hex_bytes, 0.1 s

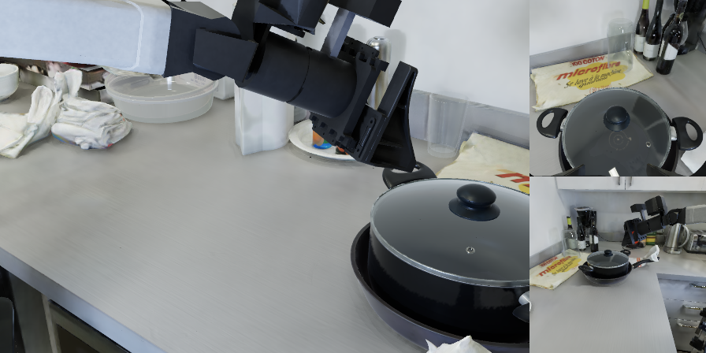R 132 269 614, 85 41 34, 37 0 -93, 67. Camera 504, 0 44 90, 100 0 0

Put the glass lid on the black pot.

done
